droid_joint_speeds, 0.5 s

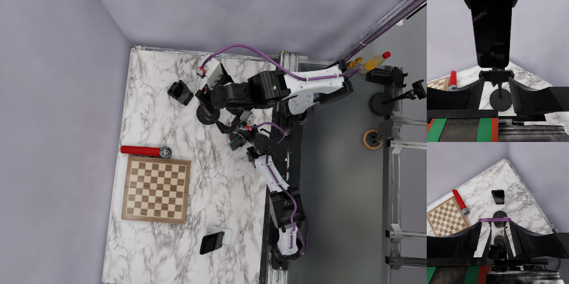R joints 17 86 103 -61 34 34, 370 -276 336, 72 -36 -59, -50 -87 -8, 71. L joints -69 137 90 65 -37 14, 327 -245 193, 83 -51 24, -51 -86 -7, 62. Camera 333 -54 1054, 1 -8 -100, -100 -8 0

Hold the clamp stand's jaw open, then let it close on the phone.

[0.00, 0.00, 0.00, 0.00, 0.00, 0.00, 0.66, 0.01, 0.00, -0.01, 0.00, 0.00, 0.00, 0.06]
